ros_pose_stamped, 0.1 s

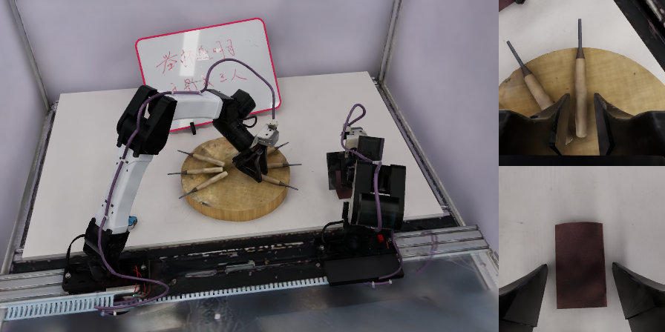R 228 -342 22, 79 0 -61, 0 -100 0, 85. L 234 -103 70, -45 -63 -63, -83 56 2, 28. Camera -739 62 1041, 72 -10 -69, -13 -99 0
right_pose: {position: {x: 0.2280, y: -0.3418, z: 0.0224}, orientation: {x: -0.897, y: 0.001, z: -0.441, w: 0.000}}
right_gripper: {position: 0.0848}
left_pose: {position: {x: 0.2340, y: -0.1034, z: 0.0696}, orientation: {x: 0.426, y: -0.796, z: 0.193, w: 0.385}}
left_gripper: {position: 0.0284}

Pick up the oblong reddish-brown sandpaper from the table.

right_pose: {position: {x: 0.2268, y: -0.3424, z: 0.0205}, orientation: {x: -0.897, y: 0.003, z: -0.441, w: -0.003}}
left_pose: {position: {x: 0.2352, y: -0.1037, z: 0.0680}, orientation: {x: 0.426, y: -0.797, z: 0.194, w: 0.381}}
left_gripper: {position: 0.0277}
